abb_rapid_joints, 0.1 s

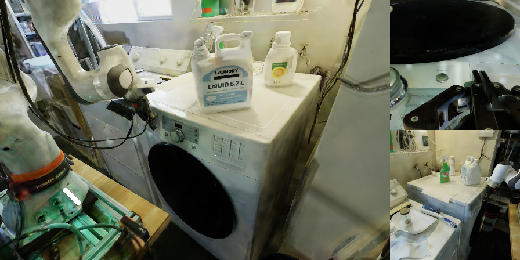R joints -34 -2 23 -167 -36 181 33, 387 -22 7, 25 -4 -97, 14 99 -1, 5. Camera -62 -591 413, 67 52 -53, 57 -82 -8
MoveAbsJ [-33.6,-1.8,22.6,-167.4,-36.1,181.3,32.7], vmax, fine, tool0;
g_MoveTo 5.4;

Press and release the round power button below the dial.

MoveAbsJ [-37.7,2.5,14.9,-166.2,-54.0,183.6,41.0], vmax, fine, tool0;
g_MoveTo 0.0;
